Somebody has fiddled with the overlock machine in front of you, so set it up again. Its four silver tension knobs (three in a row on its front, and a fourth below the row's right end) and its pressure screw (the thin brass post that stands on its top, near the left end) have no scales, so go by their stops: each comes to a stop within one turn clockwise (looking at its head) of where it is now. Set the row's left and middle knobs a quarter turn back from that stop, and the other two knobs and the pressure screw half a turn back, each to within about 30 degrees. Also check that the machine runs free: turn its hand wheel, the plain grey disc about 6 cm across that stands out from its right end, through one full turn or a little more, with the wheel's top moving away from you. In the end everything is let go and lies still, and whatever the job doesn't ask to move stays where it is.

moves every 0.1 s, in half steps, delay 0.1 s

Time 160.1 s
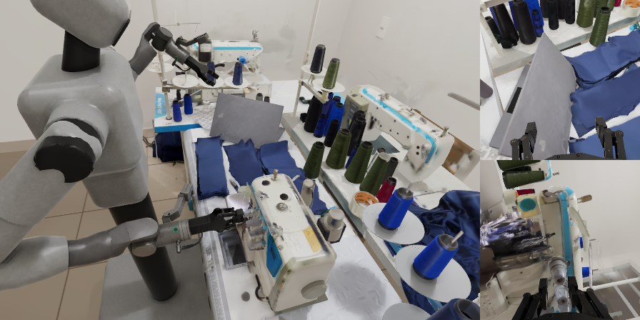C540 R501649367597496524499400491025e376615311 L475621523580559485485496401072e366623497

R492496498492500498500
R496496501485502495500
R498496500465502490500
R500498502448502487500
R500498500442502485500
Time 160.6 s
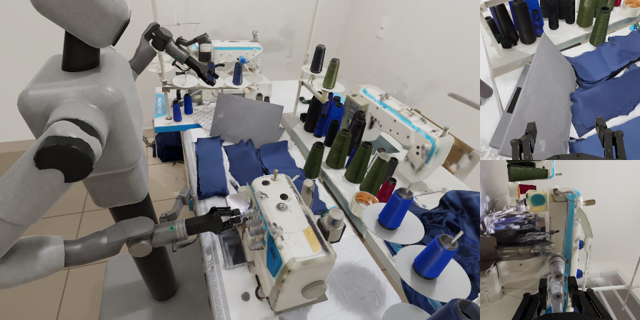C540 R499649367597496524493401511025e375614310 L475621523580559485485496401072e366623497

R500498500444502486500
R500498500444502486500
R500498500442502485500
R500500500459502489500
R500500500477502495500
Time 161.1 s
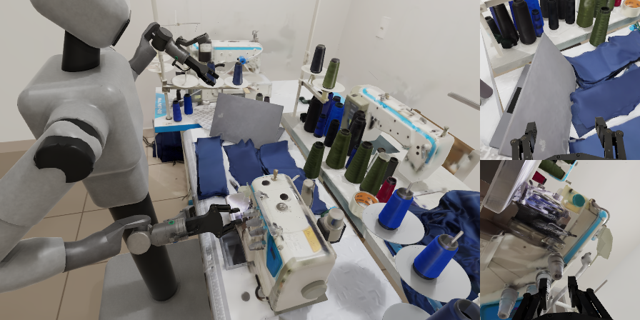C540 R499648367597496524482421558025e376614309 L475621523580559485485496401072e366623497

R500500500490500498500
Re504500493
hold
hold
hold
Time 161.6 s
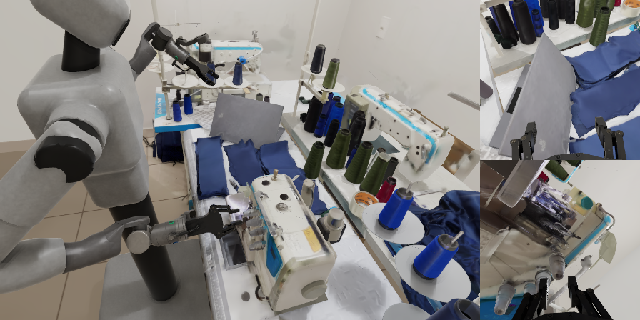C540 R499649366597496524481425564025e377614308 L475621523580559485485496401072e366623497

R502498502
R503498503
R510498502
R514498503
R516496503
R516498503
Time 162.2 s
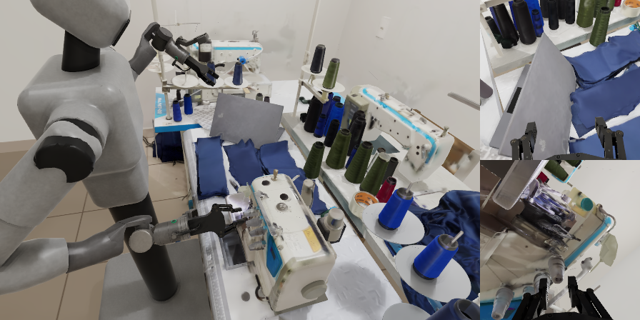C540 R501648367597496524481425564025e378615309 L475621523580559485485496401072e366623497

R514498503
R514498503
R510500502
R508500500
R504502499
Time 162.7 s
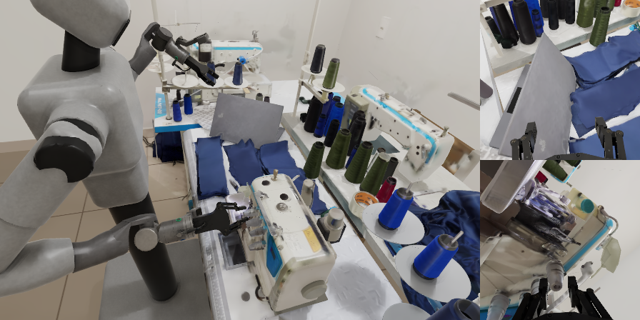C540 R504648368597496525481425563025e379617309 L475621523580559485485496401072e366623497

R502502498
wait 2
R502502498498502500495
R502502498498502500495
R502500498514500503492
R500500498527500506492
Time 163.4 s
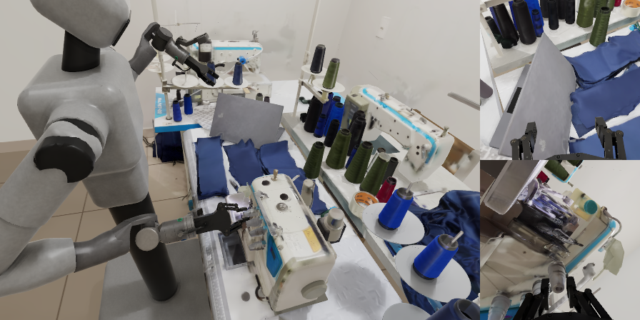C540 R505648368597496524481424563020e380618310 L475621523580559485485496401072e366623497

R500500498559498513492
R500500498588496521492
R502500498597496523495
R503500497597496525495
R501500496597496525506
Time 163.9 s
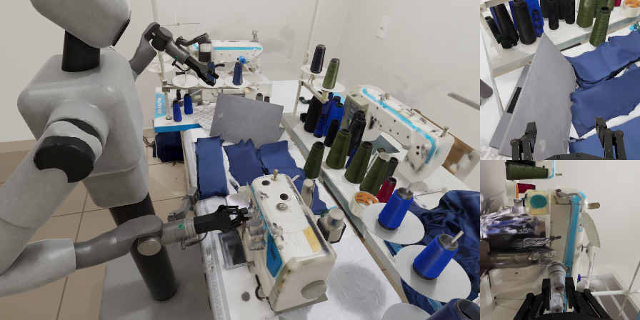C540 R505648368597496524496400499018e380618310 L475621523580559485485496401072e366623497

R501500496597496523500
R500500498597496523500
R500500500595496523500
R500498502595496523500
R500498502597496523500
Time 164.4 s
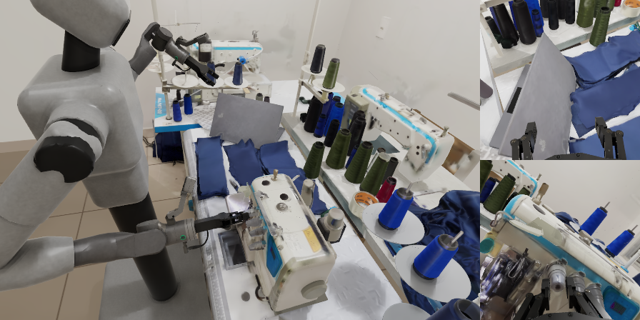C540 R505649368597496524518441421019e378618313 L475621523580559485485496401072e366623497

R500496502597496523500
R502496502597496523500
R502494502596496521500
R502492502596496521500
R502492500598498521500
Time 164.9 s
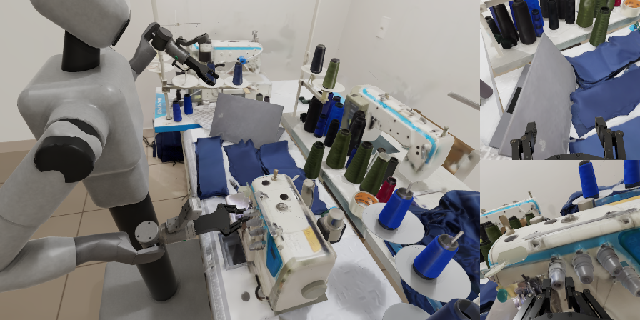C540 R504649369597497525524531408017e378619312 L475621523580559485485496401072e366623497

R502494498598498521500
R503494497568498515500
R503496495539498509500
R503498495518500504500
R503498497e494502509
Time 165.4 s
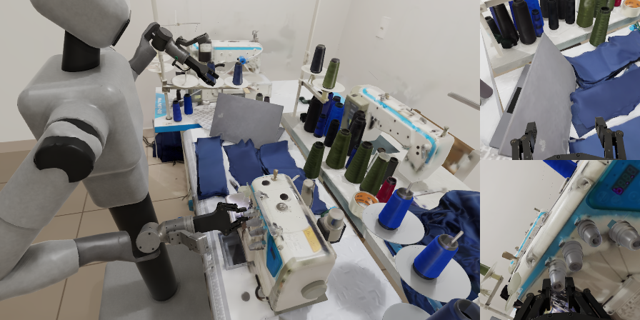C540 R504648369597496525517582446018e381619309 L475621523580559485485496401072e366623497

R503498497e494502509
R503498495
R503498495
R503498497
R503498497
R503498497
R503498497
R503498497
R503498497
R503498497
R503498497
R503498495484502497490
R504498493467502491490
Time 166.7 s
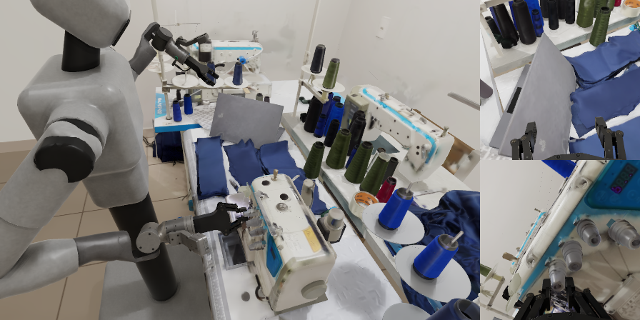C540 R504648369597496525518581445018e380619310 L475621523580559485485496401072e366623497

R504498493430504483490
R504496491397506473490
R504496491386508471490e473500537
R504496493382508468490e469500547
R503496495376508467490
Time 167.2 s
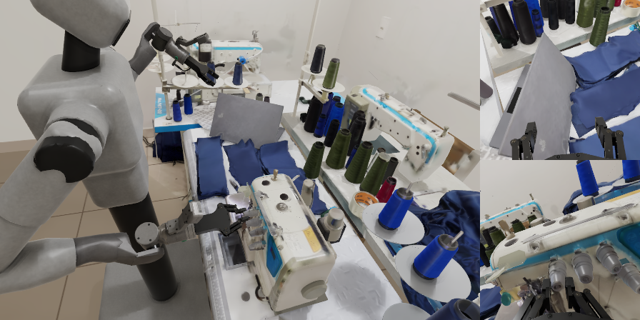C540 R504649368597497525525520405018e378618312 L475621523580559485485496401072e366623497

R503496497374508466490
R502496498405506475490
R502496500438504484490
R502498502473502494514
R502498502494500499507
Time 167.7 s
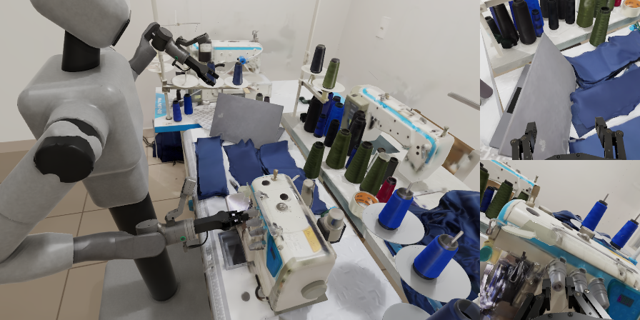C540 R505649368597496524518444419018e375618317 L475621523580559485485496401072e366623497

R502496502500500500505
R502496500
hold
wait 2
R489496495500498500500
R477494491502496500500
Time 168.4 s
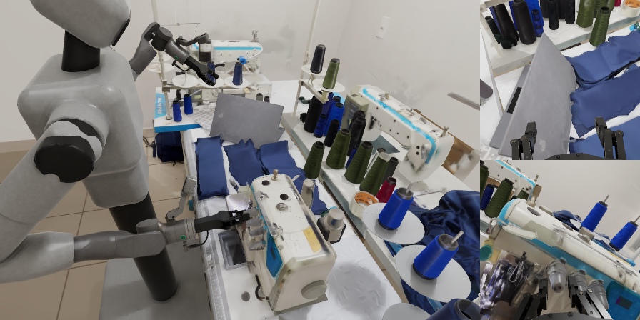C540 R505648368597496524517443420024e375617315 L475621523580559485485496401072e366623497

R467482485508480512500
R463470480513466523500
R477450485514450532500
R492444492512438537500
R512434501506432536500
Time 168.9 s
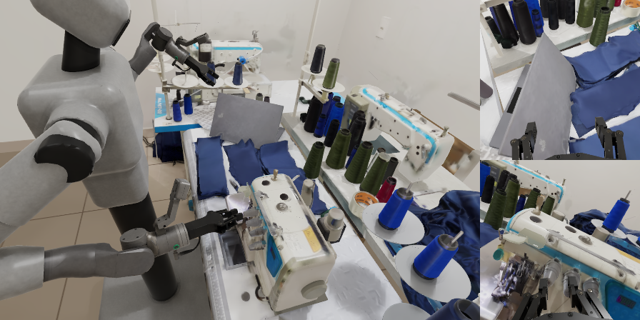C540 R499642364586510549549460422024e379602298 L475621523580559485485496401072e366623497

R525438506501430535500
R544444516494430536500
R557452519488432534500e687470432
R573456532479434528500e729444454
R583460541474434525500
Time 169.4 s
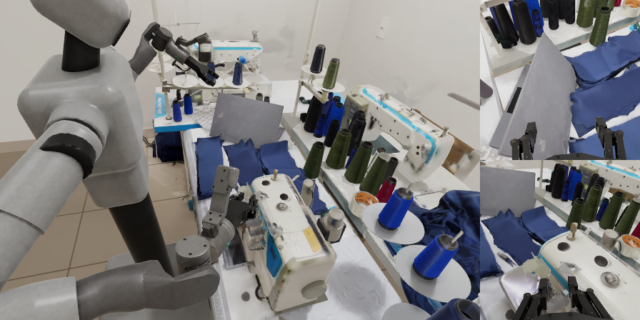C540 R506629369534533588594489468024e415585275 L475621523580559485485496401072e366623497

R580478556469438520500
R555498541473462511500
R554506553467458511500
R548524572464456513500
R549538597460456504500
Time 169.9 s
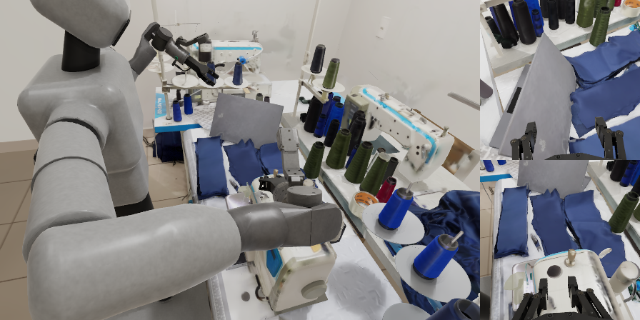C540 R521624381488555583599503513024e464560285 L475621523580559485485496401072e366623497

R513548570477476503500e572574557
R498540555493492505500e533582519
R491528533
R493514515
R497506505
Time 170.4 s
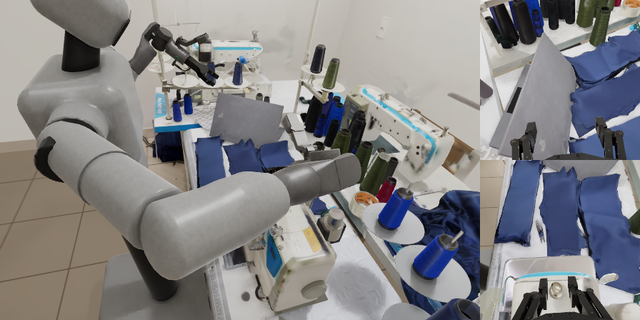C540 R524632394475566571596507527024e481567298 L475621523580559485485496401072e366623497

R500504502
hold
hold
R498502500500500500494
R498504500500500500494
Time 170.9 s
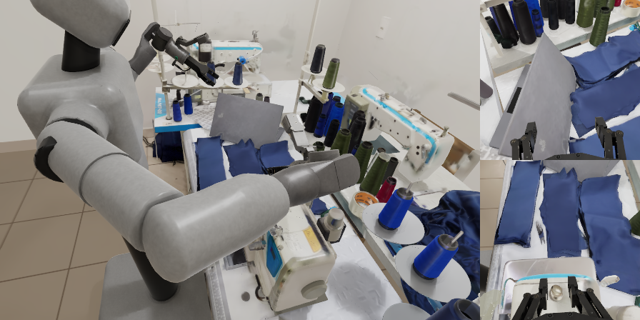C540 R524633395475566571596507527024e481568298 L475621523580559485485496401072e366623497

R496502501500506500487
R496502501500514500489
R496498501498528498491e470476469
R498498500497540495492e458472458
R500498500497544493495
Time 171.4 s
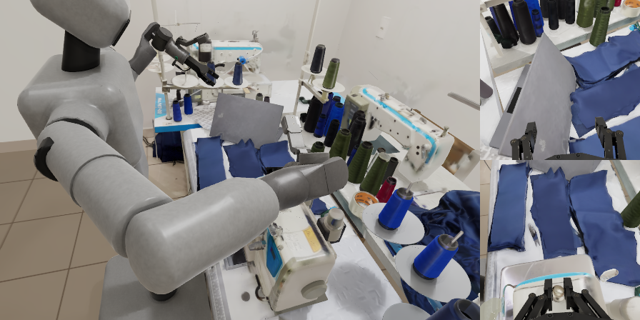C540 R524633395487566574599507511013e477566294 L475621523580559485485496401072e366623497

R498498502499544494495
R498498502499544494504
R498498502497544495500e467494474
R498498502497544495500e475490482
R498498502497544493500
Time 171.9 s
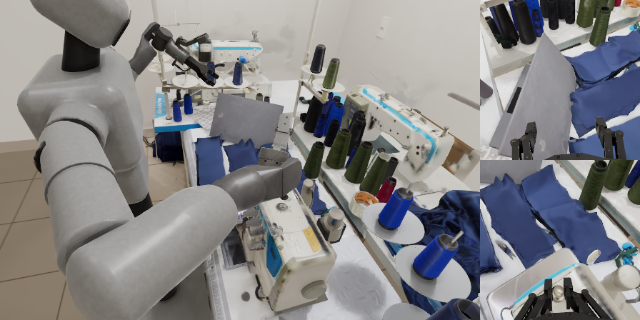C540 R525633395521568570595502469013e467565285 L475621523580559485485496401072e366623497

R498498502497544493500
R496498501499542494500
R495498503499542494500
R495500503497544495500e531482525
R497500503497544495500e547478539
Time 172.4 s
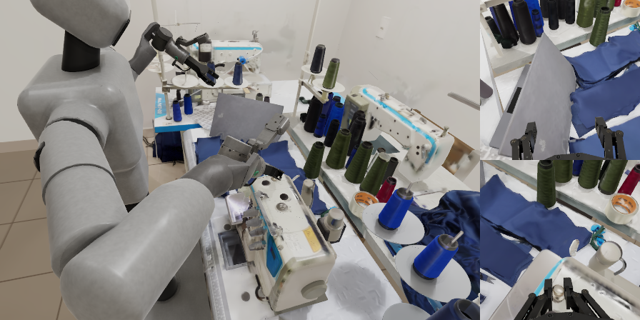C540 R526633394551567553574497433014e467565286 L475621523580559485485496401072e366623497

R497498503497542495500
R499500504497542495500
R500500502497542495500
R502498502499530496500
R502498500500518498500
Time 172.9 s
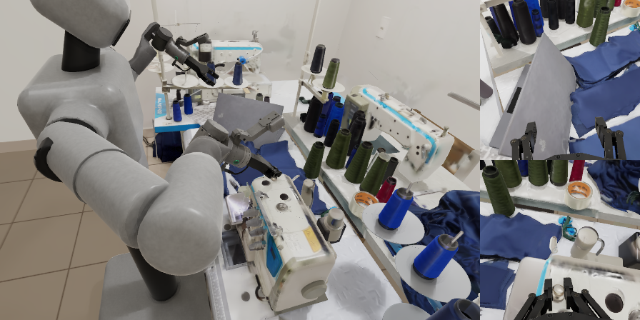C540 R527633393570566527543492410014e480565297 L475621523580559485485496401072e366623497

R502500500502508498500
hold
hold
hold
hold
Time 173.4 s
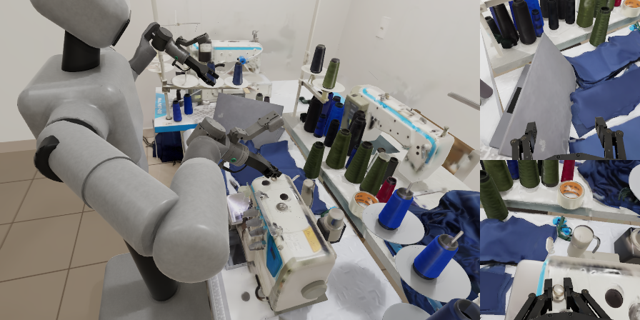C540 R527633393572565524538492408014e481571298 L475621523580559485485496401072e366623497

R502500498500500500514
R503500497500500500514
R506500493502490500511
R506500491502482502500e468466466
R505500487501460504500e439460440
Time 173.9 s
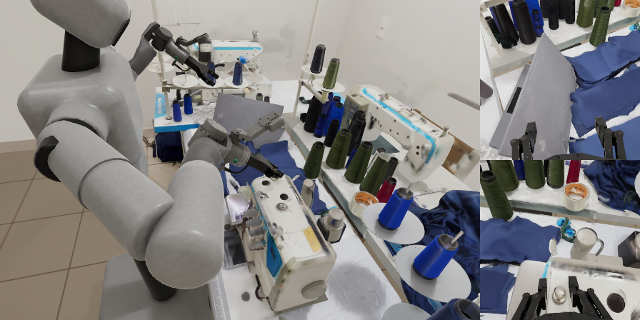C540 R527634393570565529543494410026e478571296 L475621523580559485485496401072e366623497

R506494491501438504500
R512498482501438506500
R511500488503438507500
R508502493503436507500
R508502493503434507500e514474513
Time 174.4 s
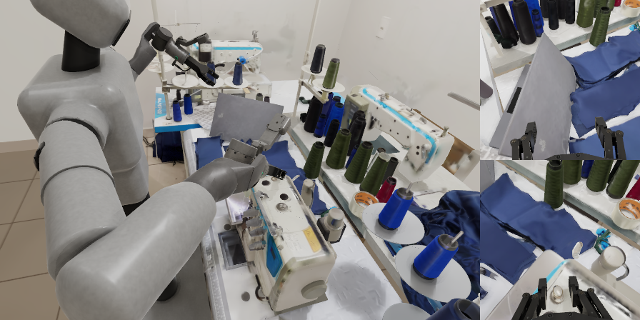C540 R526633395540567563585499447026e466566285 L475621523580559485485496401072e366623497

R507502495503432507500e538468531
R509502496501430504500
R507502497501432506500
R500504498501434506500
R496504499499454504500
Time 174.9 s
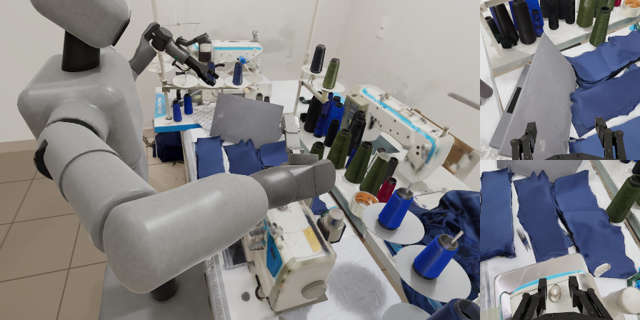C540 R525633395490566575599506509026e475562293 L475621523580559485485496401072e366623497

R496502501500472502500
R495500503502488502500
R499500504
hold
hold
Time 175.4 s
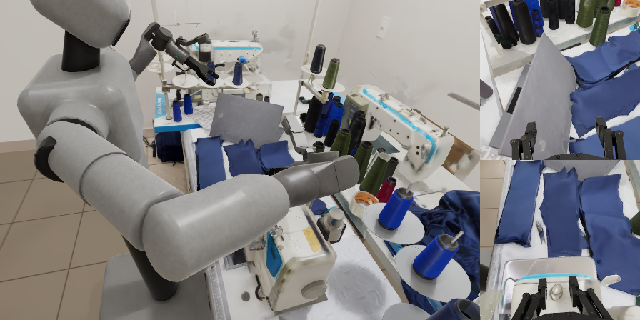C540 R524633395475566571596507527026e481568298 L475621523580559485485496401072e366623497

hold
R500498500500500500494
R500498502500500500494
R498498502500506500487
R496498501500512500488
R496496501498528498490
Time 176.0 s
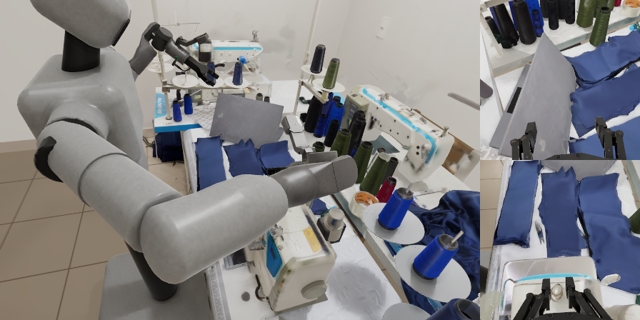C540 R524633395477566572597507524015e480567297 L475621523580559485485496401072e366623497

R498496502499540496493e456476456
R498496502499544494495e454476457
R500496502497544493495
R498496502497544495504
R498496502499544496500
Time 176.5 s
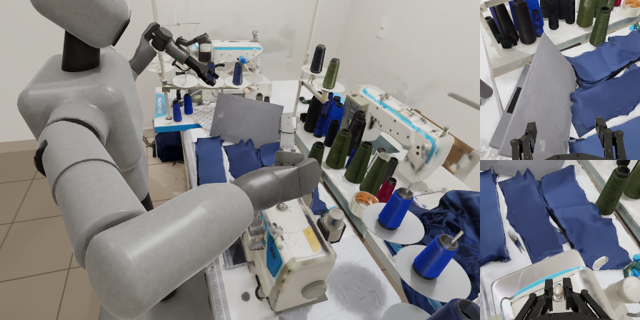C540 R525633395508568573599504486012e470565288 L475621523580559485485496401072e366623497

R498496502499544494500
R498496502499544494500e482492488
R498498502499542496500e495488497
R497496503497542495500
R497498503497544495500
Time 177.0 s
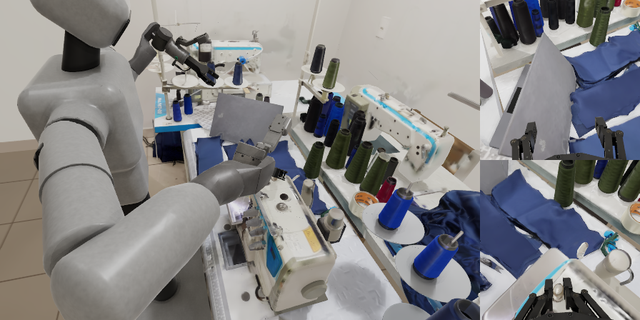C540 R526634394540568562585499447012e465565284 L475621523580559485485496401072e366623497

R497498503497542495500
R497498503499542496500
R497498503499542494500
R499498504497542493500e562478563
R502498502497544495500e565500569
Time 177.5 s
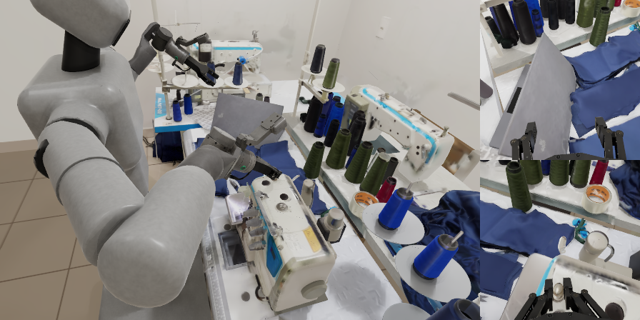C540 R527633393564566539555495417012e473565291 L475621523580559485485496401072e366623497

R503498503497530495500
R504498501500518498500
R504498501502508500500
R504498501
R504498501
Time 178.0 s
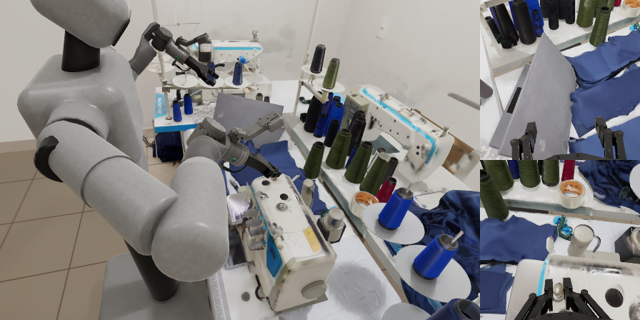C540 R527633393571566524538493408012e481570298 L475621523580559485485496401072e366623497

R503498503
R503498503
R504498501
hold
R503498503
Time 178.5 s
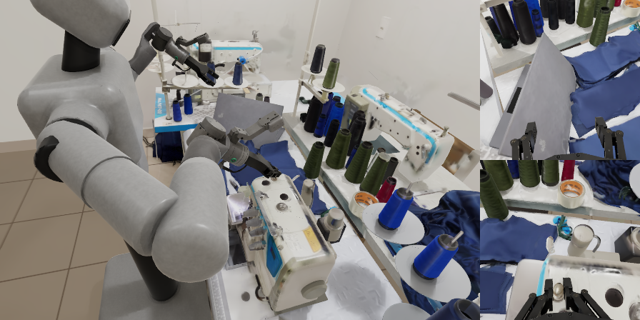C540 R527633393571566524538493408012e481571298 L475621523580559485485496401072e366623497

R503498503
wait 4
R504498499500500498516
R504498499500500498516
R503500495500492502512
R504502491500482502500
R507500487501458504500e436464437
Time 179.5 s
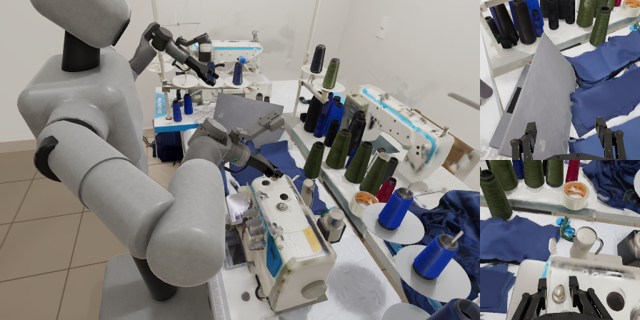C540 R528633393570565528543493410027e479570296 L475621523580559485485496401072e366623497

R504502491503438507500e419462429
R512496484503436505500
R511500488503434507500
R508504492500432508500
R506504493500430508500
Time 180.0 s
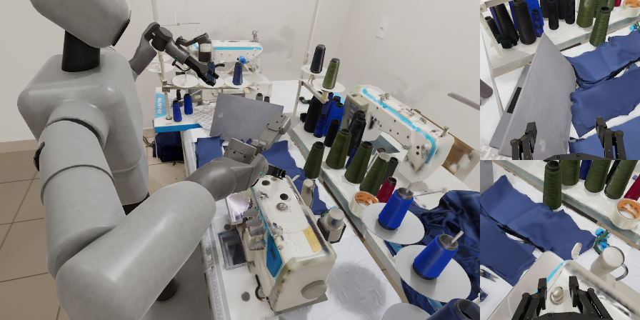C540 R527633395541567562584499446027e466565285 L475621523580559485485496401072e366623497

R506506493500428508500e536474530
R505504497503428507500e559470550
R505504497501430506500
R502504498501432506500
R498504500499452504500
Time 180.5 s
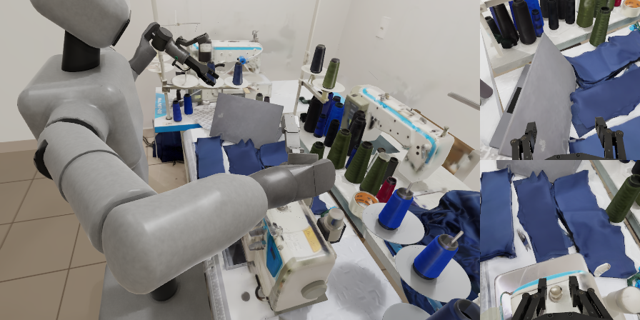C540 R525632395490566575599506509027e475562293 L475621523580559485485496401072e366623497

R496504501500472502500
R495500503502488502500
R499502506
hold
hold
